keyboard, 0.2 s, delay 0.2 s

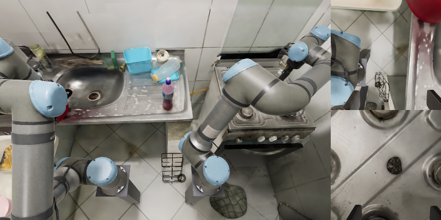R 671 805 721, -4 100 7, 64 -3 77, 88. L -396 581 354, 0 100 7, -8 -7 99, 88. Camera 981, 0 85 53, 100 0 0

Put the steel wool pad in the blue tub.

R> a10 f37 w11 k1 q3 l1 L> x1
